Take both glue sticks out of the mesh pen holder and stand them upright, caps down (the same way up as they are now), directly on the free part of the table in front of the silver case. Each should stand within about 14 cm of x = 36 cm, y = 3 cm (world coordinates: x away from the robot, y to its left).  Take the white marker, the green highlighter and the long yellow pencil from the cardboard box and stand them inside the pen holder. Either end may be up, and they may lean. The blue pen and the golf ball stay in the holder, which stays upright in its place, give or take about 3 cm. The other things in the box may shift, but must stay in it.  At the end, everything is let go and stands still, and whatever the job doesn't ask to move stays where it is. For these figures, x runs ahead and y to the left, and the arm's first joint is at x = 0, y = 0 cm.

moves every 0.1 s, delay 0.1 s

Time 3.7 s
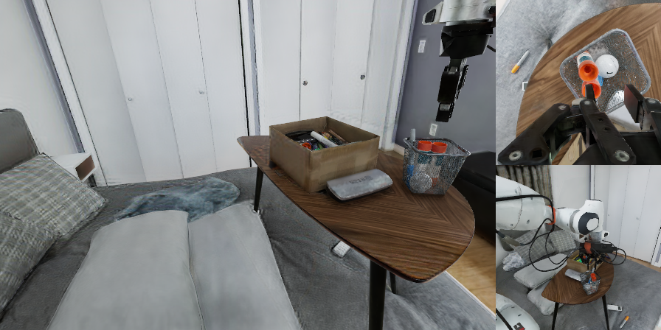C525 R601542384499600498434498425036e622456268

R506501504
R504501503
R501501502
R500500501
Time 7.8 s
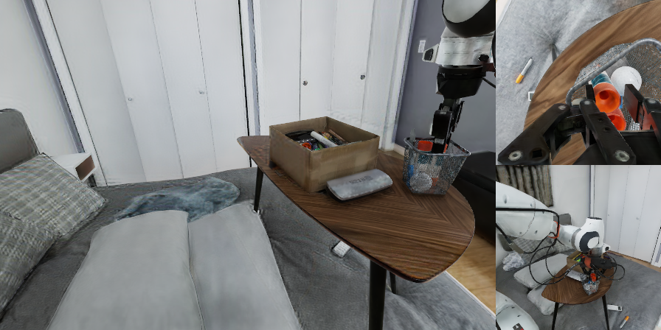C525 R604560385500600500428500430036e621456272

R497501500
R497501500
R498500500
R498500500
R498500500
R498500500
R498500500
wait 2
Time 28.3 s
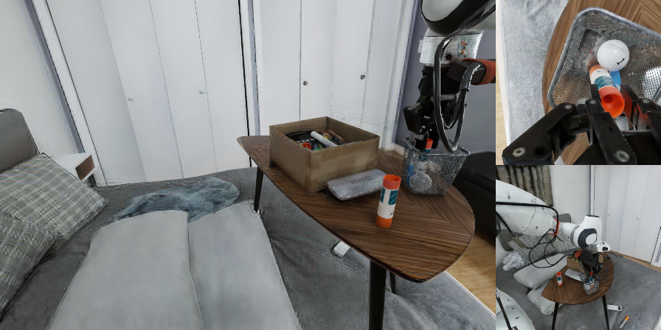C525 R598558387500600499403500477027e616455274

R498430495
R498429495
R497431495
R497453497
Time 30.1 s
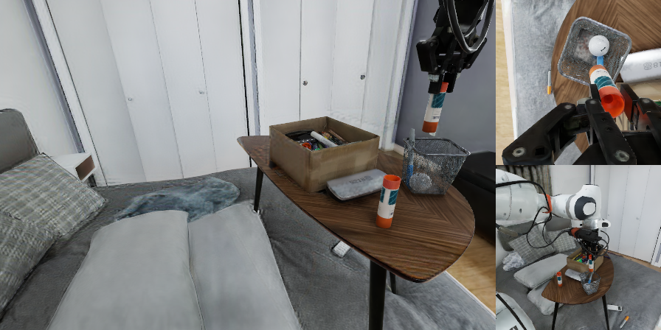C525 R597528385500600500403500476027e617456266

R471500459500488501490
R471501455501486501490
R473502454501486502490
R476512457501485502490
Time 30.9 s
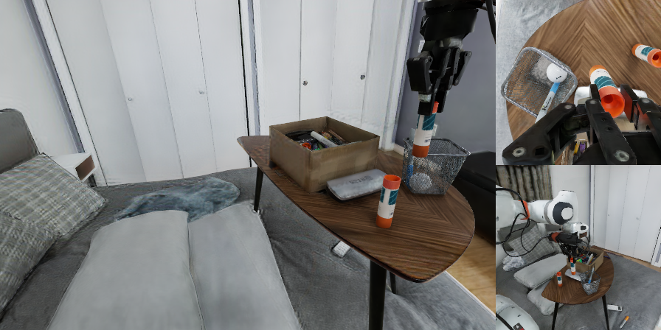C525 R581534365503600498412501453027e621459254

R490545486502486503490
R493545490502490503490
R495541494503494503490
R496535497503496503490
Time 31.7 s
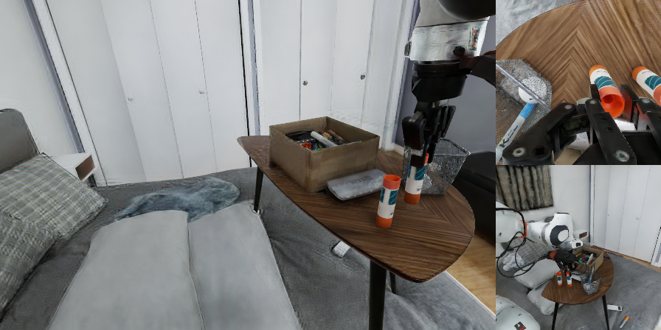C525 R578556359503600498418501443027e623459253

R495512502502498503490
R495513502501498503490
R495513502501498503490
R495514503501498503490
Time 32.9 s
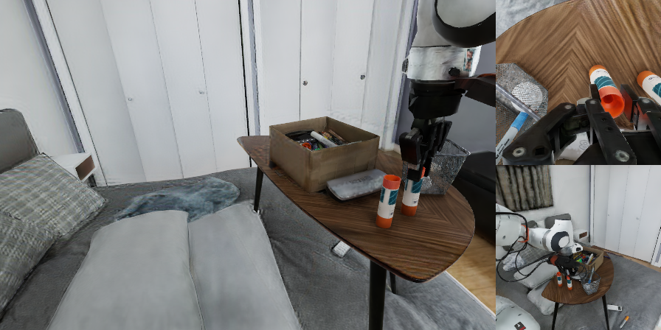C525 R578562359502600499418501443027e622459255

R497503501501498502490
R499502500
R500502500
R501502499
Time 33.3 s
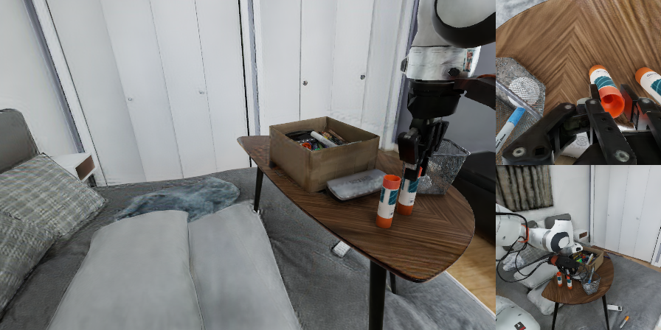C525 R577562360500600500419500442027e622459255

R501502499
R501502499
R501502499
R501502499
R501502499500500500522
R501502499500500500522
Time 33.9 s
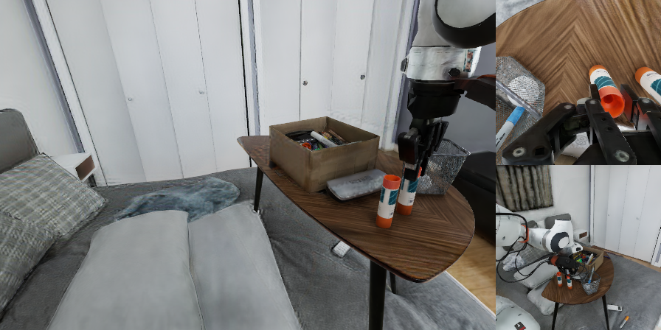C525 R577562360500600500419500441027e622459255

R501502499500501500522
R501501499500501500516
R501498501500500500508
R501496501
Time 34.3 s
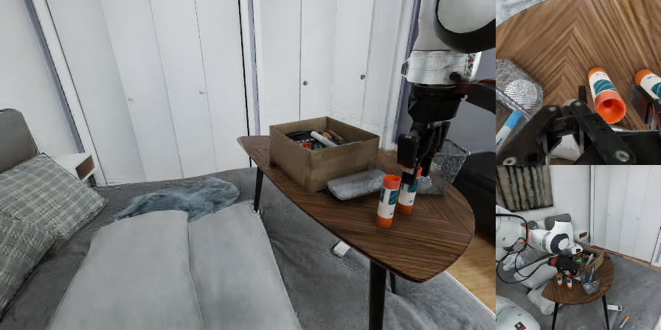C525 R577564359500600500419500441050e622459255

R501496502
R501496502
R501496501
R501497501
R501498501
hold
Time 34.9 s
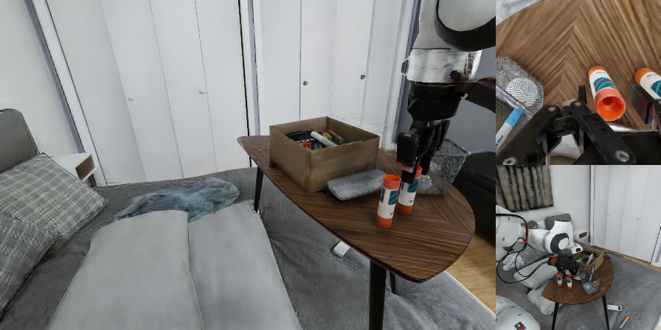C525 R577563360500600500419500441050e622459254

R501479500
R500460501
R492453512497496497482
R483454523496491495482
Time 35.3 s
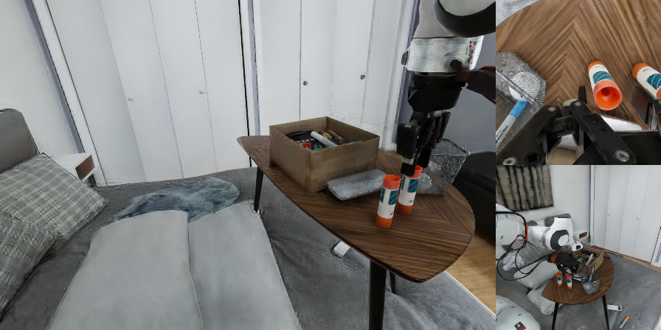C525 R576557361499600500419500441049e622459254

R476470532494488492484
R471487538492486490493
R468499541491485489500
R467505544490485488500
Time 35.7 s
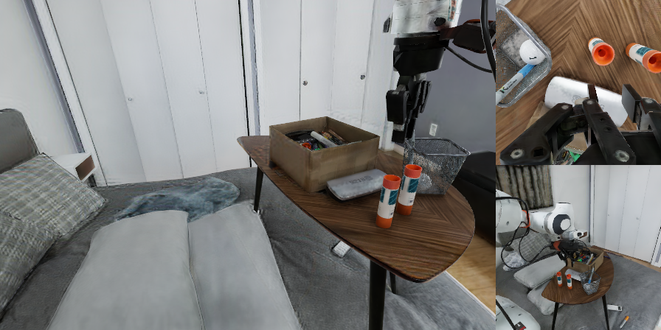C525 R570545368503600499426501433032e619457262

R467505545490485488500
R468503545491485488500
R467502545492484488500
R467501544492484488500
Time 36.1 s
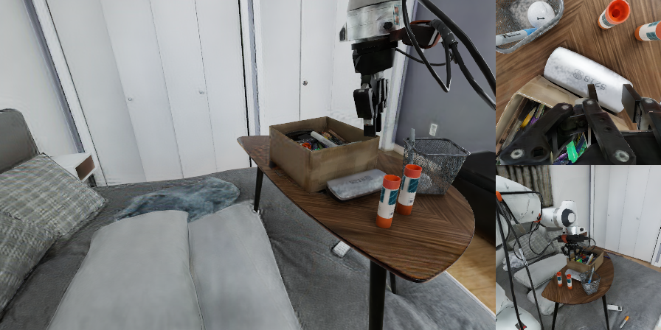C525 R562546380512599493437502422032e611456281

R468502542492485489500
R468503543493488490500
R468505544495490491500
R467506544496492492500
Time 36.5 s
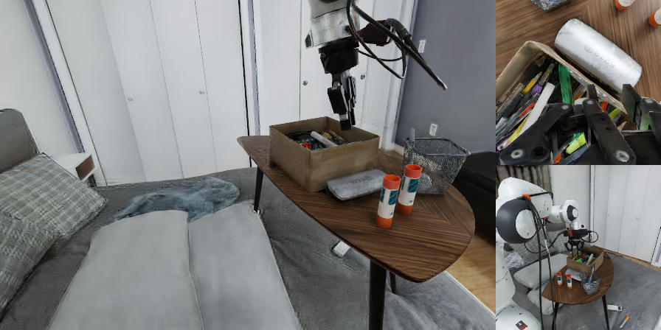C525 R553545391520597489449501414032e602459298

R467509544496492493500
R467511543496492493500
R469512541496492493500
R475511532497494493500
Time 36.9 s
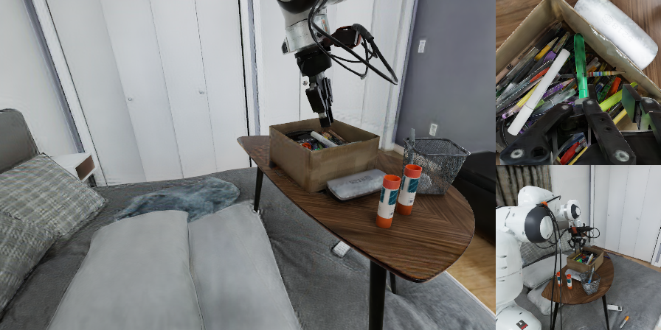C525 R545547402525596488456500410032e595466311

R484516522498496494500
R491519513498497495500
R497520507499498496500
R499518503499498496500
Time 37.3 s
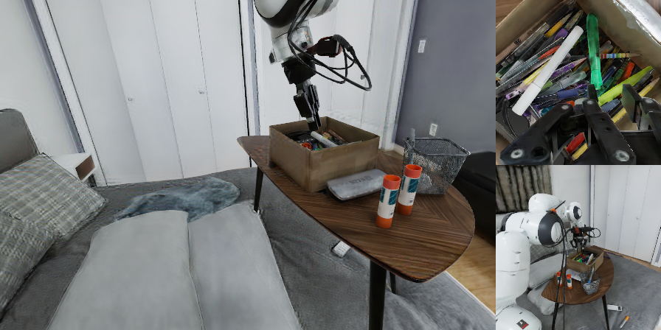C525 R541552408528595486459499409032e590472320

R500516503500498496500
R500514503501498497500
R500514503501498497500
R500515503501498497500
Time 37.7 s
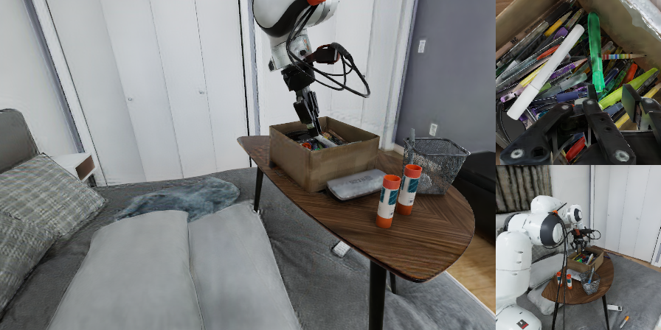C525 R541555408529594485460497409032e589473322

R501516504502498497500
R501516504502498498500
R500513504502498498500
R500510503502499498500
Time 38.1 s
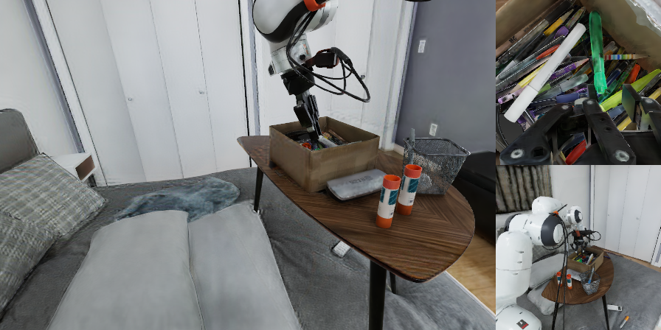C525 R542557409530594484460497408032e589474322

R500508503502499498500
R500508503502499498500
R500508503502499498500
R499507503
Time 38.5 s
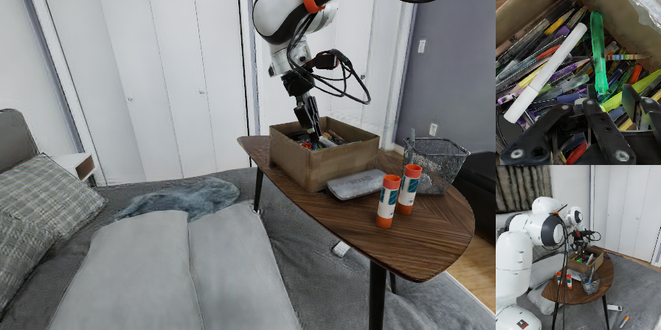C525 R542558409530594485461498408032e588474322

R498505501
R498502500
R497500499
R498499499
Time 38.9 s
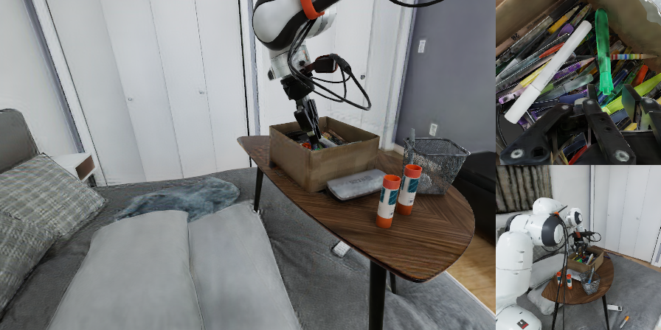C525 R542560410532594486462499408032e588474323

hold
hold
hold
hold
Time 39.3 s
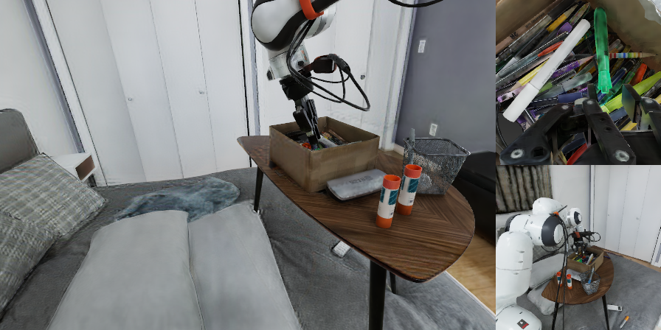C525 R542560409532594486461499408032e588474323

R506511497
R511524494
R513528493
R515525492
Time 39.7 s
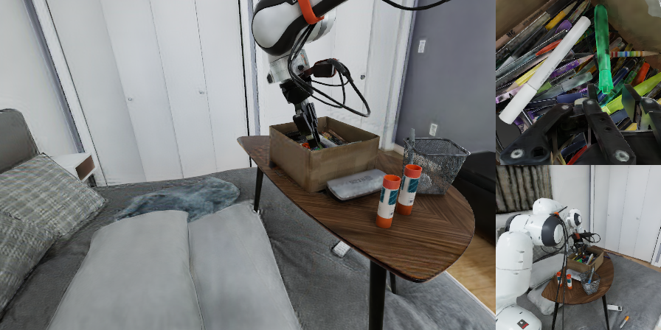C525 R542563409532594486461500408032e588474323

R513515494
R510508495
R508503496
R507500497
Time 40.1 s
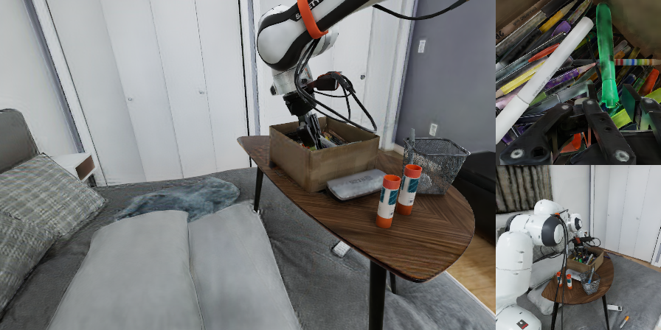C525 R544569408532594486461499408032e589474323

R506498497
R506498497
R506498498501501501468
R506498498501501501468
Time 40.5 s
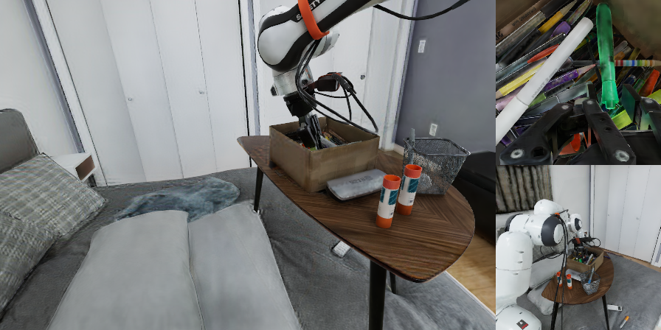C525 R544570408532594486461500408031e589474322

R506498498500501501470
R504498497500501500479
R502499497499501500484
R502500497499501500484
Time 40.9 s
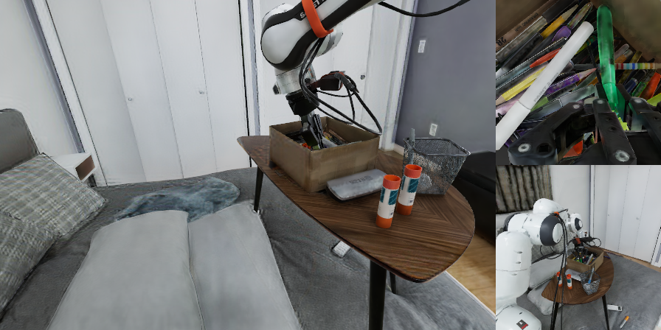C525 R545569408532594487461501408016e590473321

R501501497499501500484
R501501497
R501501497
R501501497
R501501497
R499488498
R498476499
R498462499499500501490
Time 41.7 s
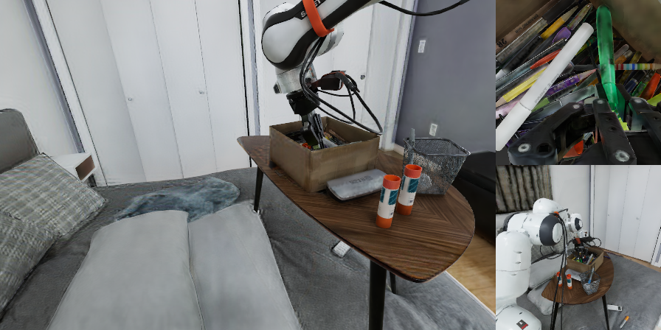C525 R546568408531594487460501408016e590472321

R497451499500500502490
R501440498503502508490
R506434497506503512490
R512430495508503516490
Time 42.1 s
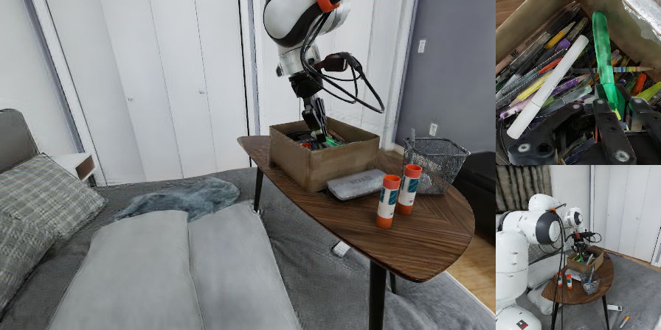C525 R546556407527595488457501410016e593469317

R516430493509503517490
R511451493507501513490
R505473495505499508490
R498492498503497504490
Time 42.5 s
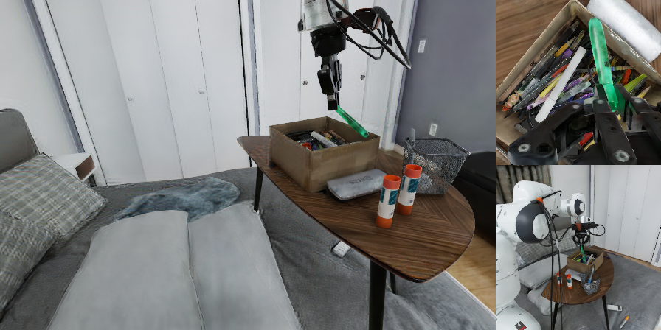C525 R551537405513599493451501413016e600462306

R492503504502496502490
R491504507502496502490
R490502509502496502490
R491499508501497501490
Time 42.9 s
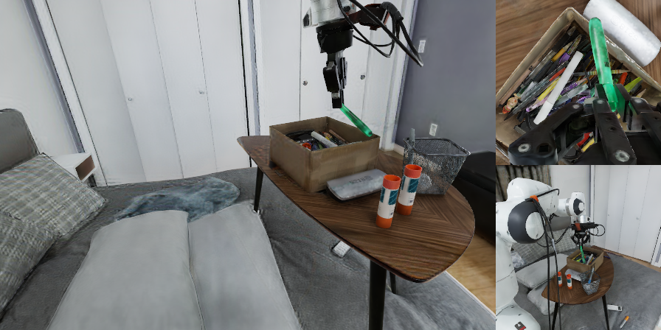C525 R552537404512599495452501412016e602460302

R493498506
R494498505
R495498505
R497498504
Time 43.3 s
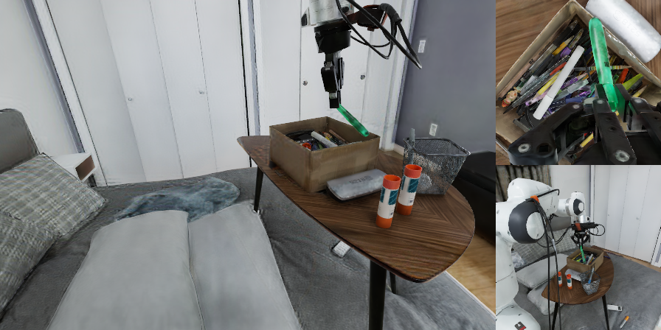C525 R551537405511599496454501411016e601460303

R499499502
hold
hold
R502499498
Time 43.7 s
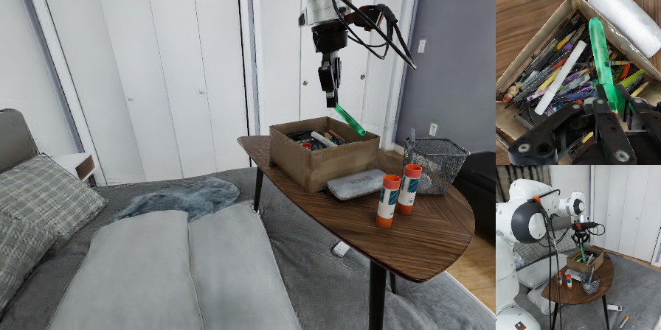C525 R550537406510599496454501411016e601461304

R502499498
R502499497
R502499498
R502499498
hold
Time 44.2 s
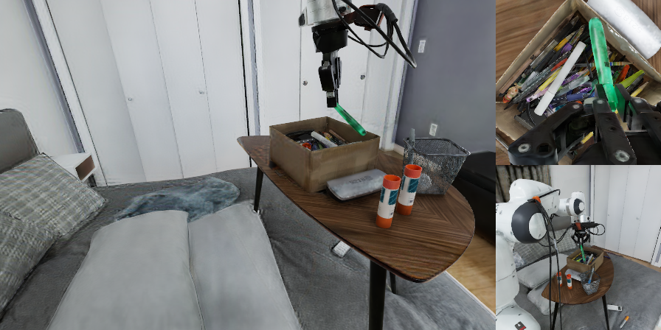C525 R550536406511599495454501411016e601461304

hold
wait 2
R515490494505504505490
R530480489508508510490
R544471483512512515490
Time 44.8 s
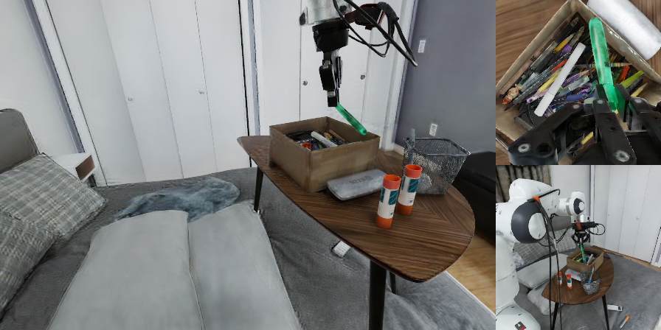C525 R551535406510599496453501412016e602460302

R553467477514515519490
R554470473514514519490
R550476471514513518490
R539486474512510515490
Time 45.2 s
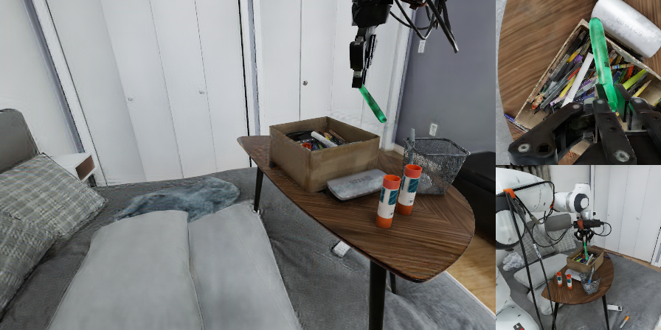C525 R565525403495600506441502419016e610456286

R536492475512510514490
R537495477512510514490
R535497480511509513490
R538498478511509514490
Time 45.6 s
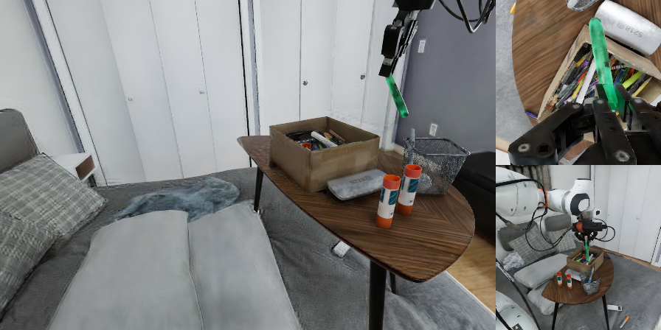C525 R576519397485597517433502426016e617456270

R540499477512510515490
R538501478512509514490
R540504476513510514490
R541507476513511515490
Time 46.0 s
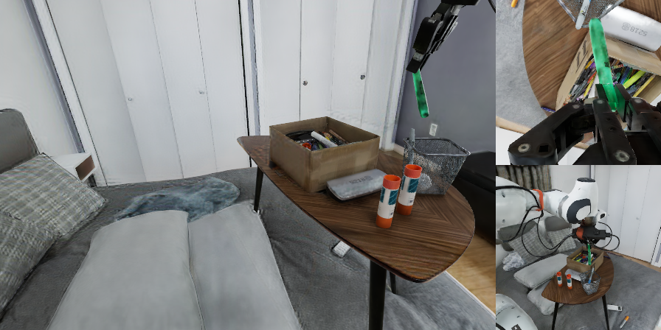C525 R587518392475593526426499433016e622459256

R533508479512510513490
R525522483509507510490
R517535487507504506490
R510536492505502504490
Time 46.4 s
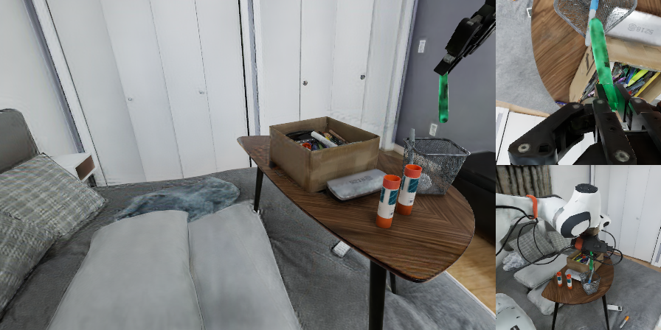C525 R597520387468588536421496439016e626463244

R507542496504502503490
R505544499504501502490
R504540500504501502490
R504542501504501502490
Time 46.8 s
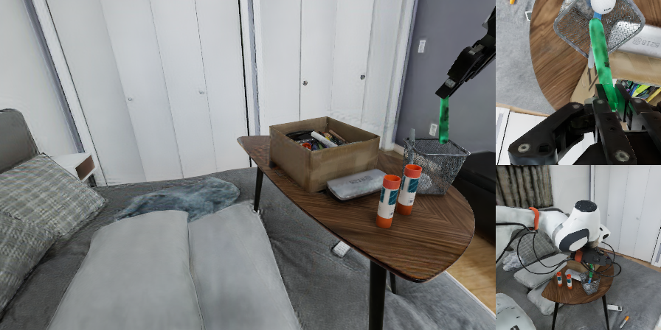C525 R599531385467587537420496440016e627464242

R503542502504501502490
R502541502503501502490
R501530502503501502490
R501526503503501502490
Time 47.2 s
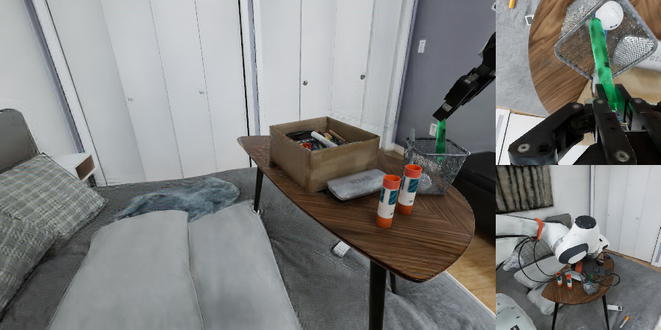C525 R600542385467587537420496440016e627464243

R501522503503501502490
R501521503503501502490
R501520503503501502490
R501518503503501501490
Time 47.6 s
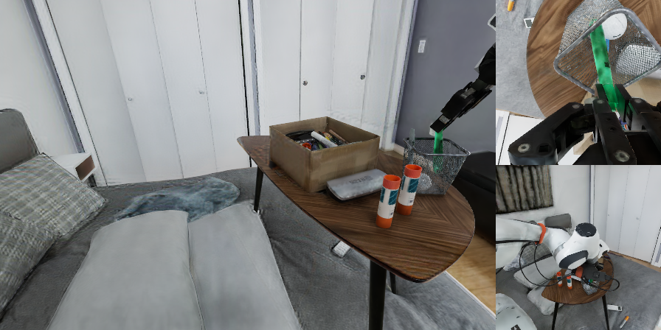C525 R600548385467587537420496440016e628463245

R501517503503501501490
R501515502503501501490
R501515502503501502490
R501515502503501502490
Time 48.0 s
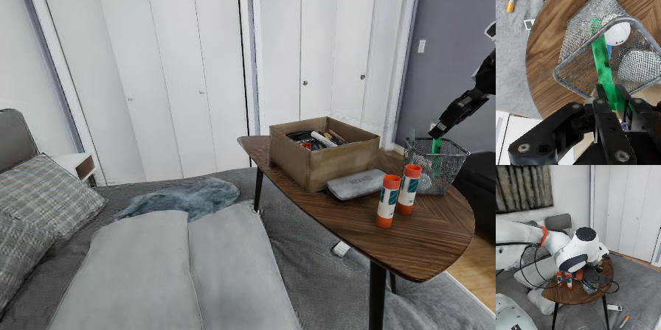C525 R600551385467587537420496440016e628462247

R501512502503501502490
R501509502503501501490
R501507502503501501490
R501505502503501501490
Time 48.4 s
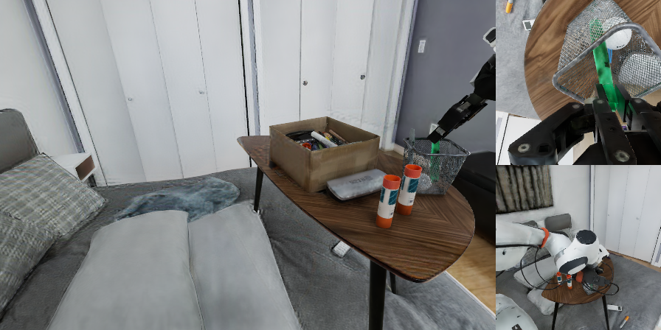C525 R599553385467587538421496439016e629462248

R502505502503501501490
R502505502503501501490
R501505501
R501504501
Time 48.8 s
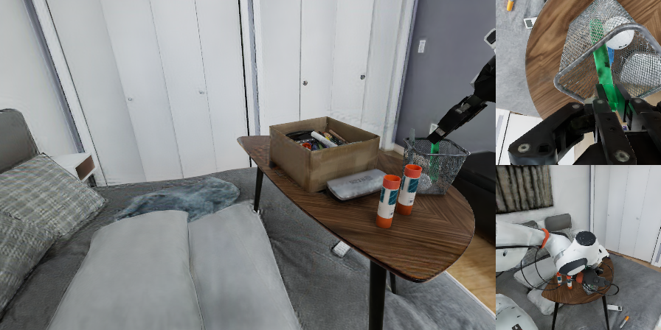C525 R600554385467586539420497440016e629462248

hold
hold
hold
hold
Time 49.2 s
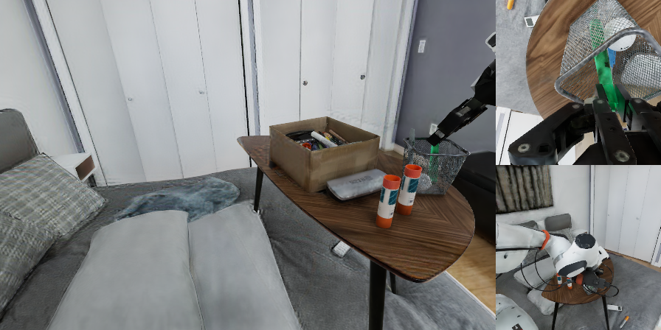C525 R600555385466585540420497440016e629462248

R500499500499500500514
R500499500499500500512
R500499500499500500512
R500499500499500500505
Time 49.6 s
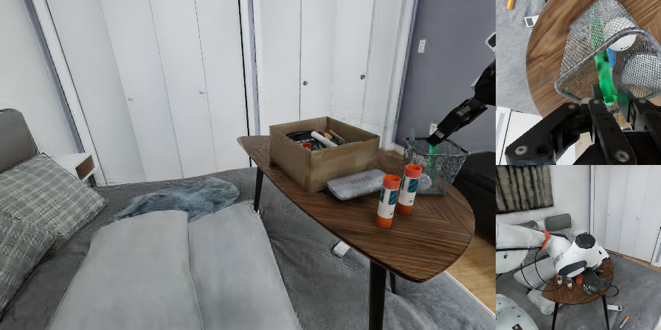C525 R600555385466585540420497440025e629462248

hold
hold
hold
hold
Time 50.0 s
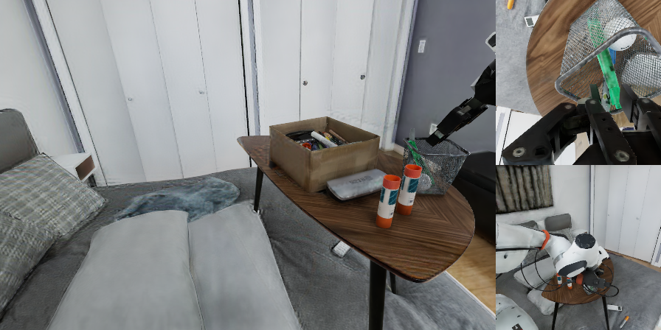C525 R600555385467585540420497440027e629462248

hold
hold
hold
R501479498498501499500
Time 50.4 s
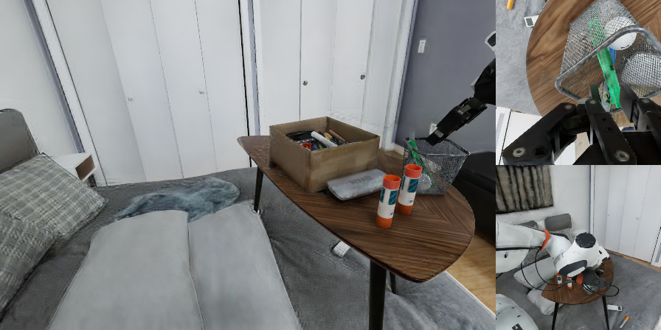C525 R600555386466585540420497440027e629462248

R503459496496502497500
R505440496495502495500
R507430495495503493500
R497445504493504492500
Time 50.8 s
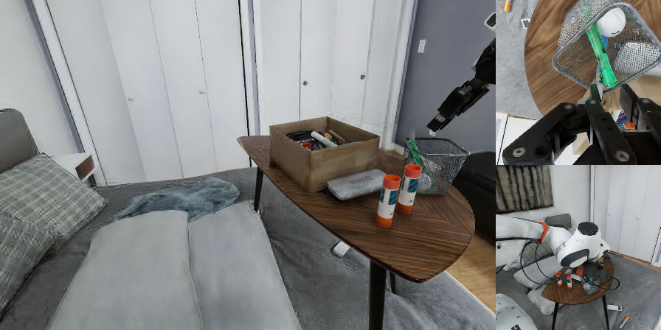C525 R599544386467587535420494440027e627462247

R487464515491504491500
R480482523490504490500
R476496532489504489500
R474503538489504489500
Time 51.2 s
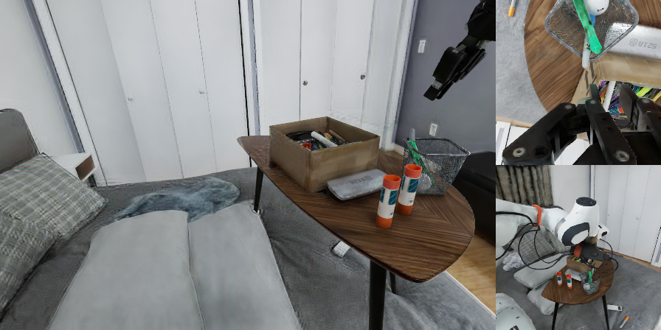C525 R594531388472591530419494442027e623461249

R473505541489504489500
R482505532492503492500
R481503532492503492500
R479501532492503492500
